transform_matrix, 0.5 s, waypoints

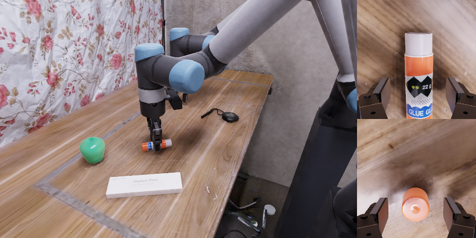R 635 -89 30, 0 -1 -100, -43 -90 1, 53. L 571 226 28, 0 0 -100, -66 75 0, 53. Camera 253 705 436, 38 -78 -49, -90 -44 0
right matrix: 0.904 -0.427 -0.001 0.635 -0.427 -0.904 -0.008 -0.089 0.003 0.008 -1.000 0.030; gripper: 0.053
left matrix: -0.751 -0.660 0.002 0.571 -0.660 0.751 -0.001 0.226 -0.001 -0.002 -1.000 0.028; gripper: 0.053

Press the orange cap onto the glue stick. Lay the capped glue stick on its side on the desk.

right matrix: 0.904 -0.428 -0.004 0.635 -0.428 -0.904 -0.006 -0.089 -0.001 0.007 -1.000 0.027
left matrix: -0.752 -0.659 -0.002 0.569 -0.659 0.752 0.000 0.225 0.002 0.001 -1.000 0.025
